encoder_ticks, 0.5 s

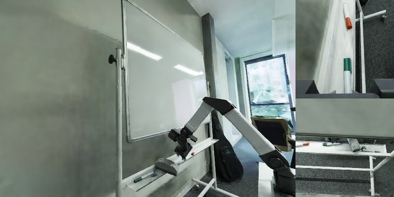R joints 0 125 76 -12 45 88, 483 -87 54, 34 -71 -62, -89 -3 -45, 31. Camera 39 686 392, 69 -72 10, -72 -70 -3
2051,3474,2908,1911,2561,3047,31

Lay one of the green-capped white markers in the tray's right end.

2032,3525,2958,1907,2526,3003,33
